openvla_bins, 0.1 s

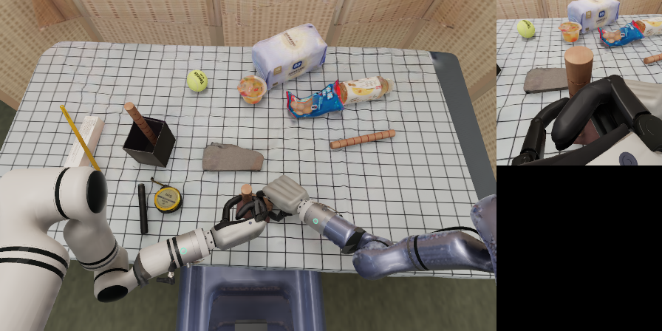R 50 125 734, -50 60 63, -55 -78 30, 11, tips -6 95 111, -20 108 139, -22 77 84, -37 81 73, -51 82 59. L -2 76 621, 12 -57 81, 99 12 -6, 21, tips -4 93 120, 16 114 145, 16 79 82, 31 83 70, 47 86 60. Camera 739, -1 -36 -93

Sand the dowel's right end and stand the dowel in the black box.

128 128 129 128 128 128 26 128 128 128 128 128 128 128 128 128 128 128 128 128 128 128 128 129 130 128 128 128 0 128 128 128 128 128 128 128 128 128 128 128 128 128 128 128
